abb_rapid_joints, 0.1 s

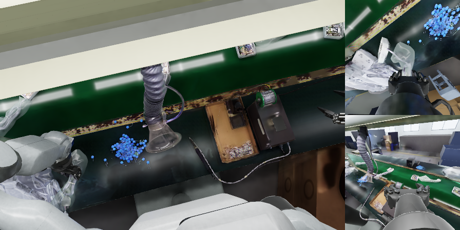R joints 55 -42 -66 94 38 -27 -80, 292 -570 382, 70 41 -58, 48 -87 -4, 89. L joints 121 59 -25 -102 -115 37 6, 261 422 116, -31 18 -93, -50 -87 0, 40. Camera 171 12 1235, 22 -5 -97, -24 -97 0
T_ROB_R: MoveAbsJ [55.0,-42.2,-66.4,94.0,37.8,-26.7,-79.7], vmax, fine, tool0;
T_ROB_R: g_MoveTo 89.4;
T_ROB_L: MoveAbsJ [121.0,59.2,-24.8,-102.4,-114.7,37.4,6.3], vmax, fine, tool0;
T_ROB_L: g_MoveTo 40.2;

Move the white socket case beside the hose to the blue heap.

T_ROB_L: MoveAbsJ [122.6,59.1,-25.4,-101.7,-115.1,36.9,5.5], vmax, fine, tool0;
T_ROB_L: g_MoveTo 0.0;
